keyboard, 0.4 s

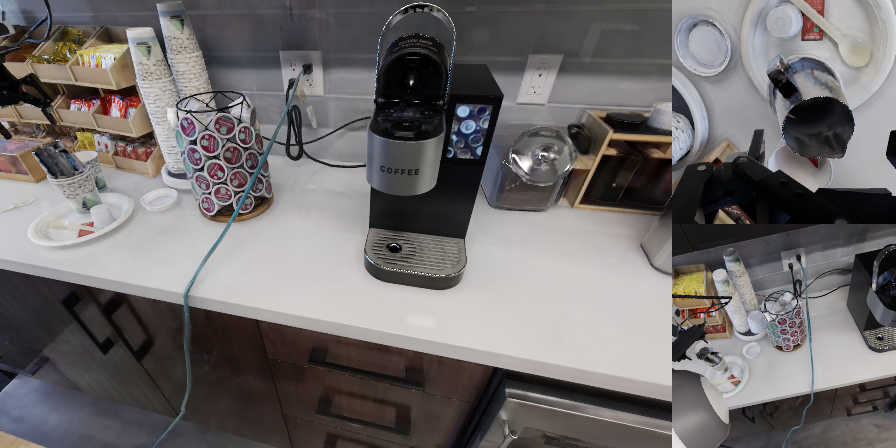R -677 258 703, 14 99 8, -90 16 -41, 89. Camera 483, -2 60 80, 100 3 0

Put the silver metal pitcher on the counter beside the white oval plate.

> a4 f3 w2 q1
